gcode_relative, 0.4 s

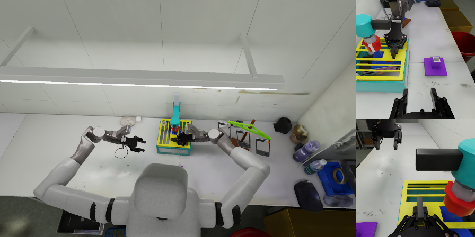R 467 -20 135, 4 94 -34, 100 -4 1, 10. L 381 162 203, -1 -86 -50, -100 0 1, 45. Camera -126 -46 1235, 57 1 -82, 3 -100 1

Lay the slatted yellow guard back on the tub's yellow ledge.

T1 G91 G1 X0.0 Y0.0 Z0.0 A0.0 B0.0 C0.0 S0.0
T2 G91 G1 X-0.4 Y-0.1 Z-0.4 A0.0 B0.0 C0.0 S45.3
